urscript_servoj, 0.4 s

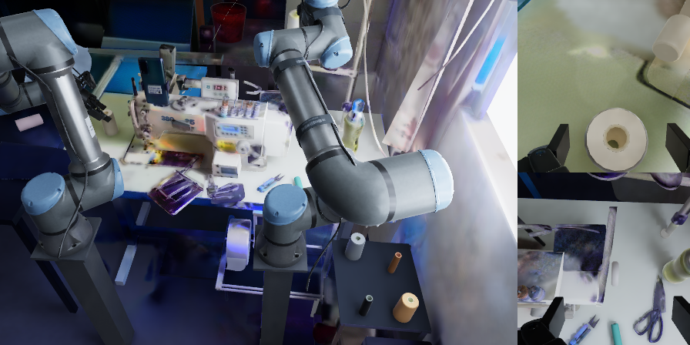R joints -72 -54 -113 -76 82 16, 375 -380 596, 48 1 -88, 1 -100 -1, 88. L joints -55 -107 -122 -44 54 95, 551 358 235, 29 -51 -81, -87 -49 0, 79. Camera -722 -267 1242, 70 1 -71, 4 -100 2
servoj([-1.2496, -0.9356, -1.9645, -1.3274, 1.4382, 0.2756]) # right
rq_move(0) # right
servoj([-0.9669, -1.8709, -2.1255, -0.7703, 0.9425, 1.6583]) # left
rq_move(25) # left

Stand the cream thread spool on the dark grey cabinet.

servoj([-0.9656, -1.8949, -2.1329, -0.7404, 0.9433, 1.6595]) # left
rq_move(26) # left
